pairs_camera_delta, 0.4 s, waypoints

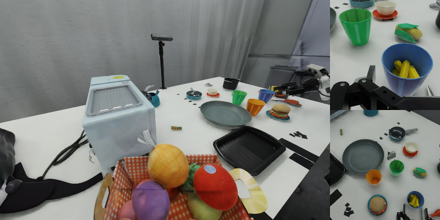R 682 -117 706, -77 13 62, 51 -44 73, 86. Camera 361, -2 -86 -51

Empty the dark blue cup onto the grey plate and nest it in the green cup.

position x=-35 y=+4 z=+30 rotation rx=-0.2 ry=-0.1 rz=-0.6
